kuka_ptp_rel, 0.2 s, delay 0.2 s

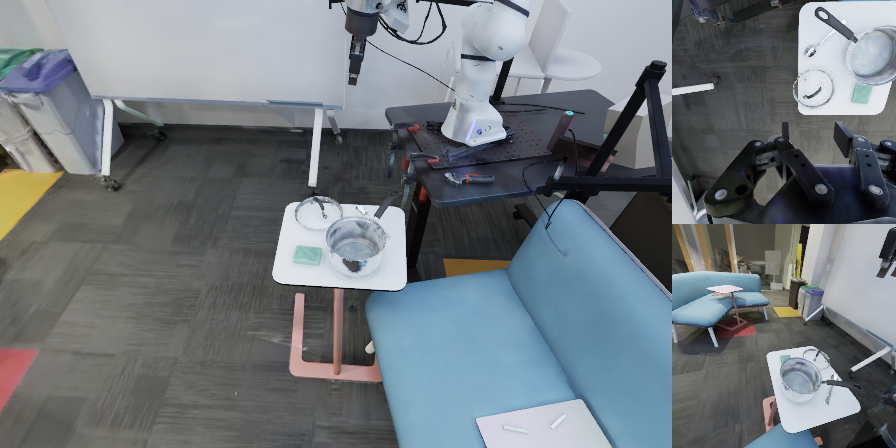R joints -3 -19 22 -135 -3 119 35, 439 130 480, 8 -15 -99, 29 95 -12, 50. Camera 662 1035 873, -13 -69 -71, -98 19 0

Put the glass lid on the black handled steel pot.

PTP_REL {A1 -1.13, A2 3.82, A3 0.80, A4 -0.20, A5 -0.90, A6 3.38, A7 4.60}
GRIP(49.7)
